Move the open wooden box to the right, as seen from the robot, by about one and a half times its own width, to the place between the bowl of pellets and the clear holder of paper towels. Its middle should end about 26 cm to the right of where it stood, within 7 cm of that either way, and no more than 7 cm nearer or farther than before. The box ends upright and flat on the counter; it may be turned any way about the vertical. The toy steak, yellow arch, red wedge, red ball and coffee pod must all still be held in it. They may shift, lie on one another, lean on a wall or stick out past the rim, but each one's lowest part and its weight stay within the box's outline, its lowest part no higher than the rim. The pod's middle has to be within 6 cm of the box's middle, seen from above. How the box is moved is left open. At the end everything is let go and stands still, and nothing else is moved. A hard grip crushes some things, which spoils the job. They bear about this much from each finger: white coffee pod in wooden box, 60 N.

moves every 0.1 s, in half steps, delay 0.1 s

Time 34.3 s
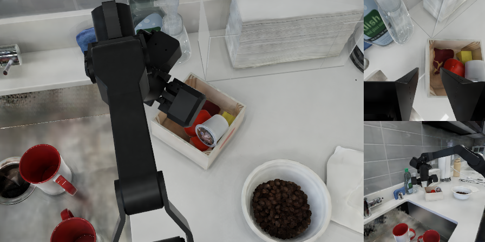C565 R490670344531587538581497442036

R508550505
R508552505
R508544505
R506536506
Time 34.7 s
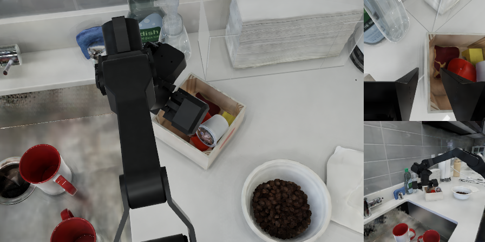C565 R492680345531587538580497440036

R502526504498500500465
R500520502500500500465
R500510502500500502480
R502506500
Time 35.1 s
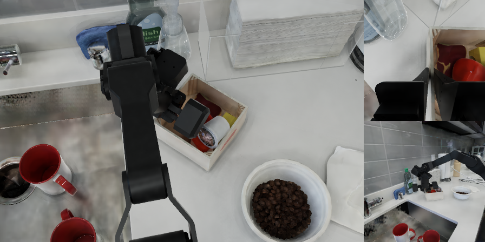C565 R493684346531587539580498440003

hold
R502506498
R502494498
R502484498
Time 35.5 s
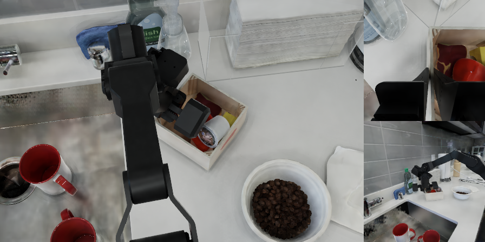C565 R493684346531587538580498440003

R500472500
R500464502
R500474502
R500488502
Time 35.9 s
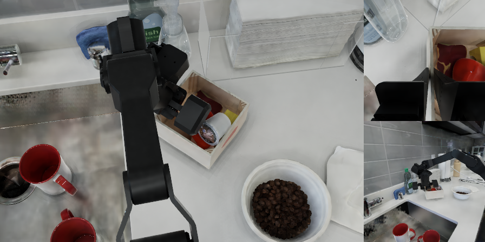C565 R493680346531588537580497440003

hold
hold
R504498500500494498498
R510498497500488498498
R524498494500476500498
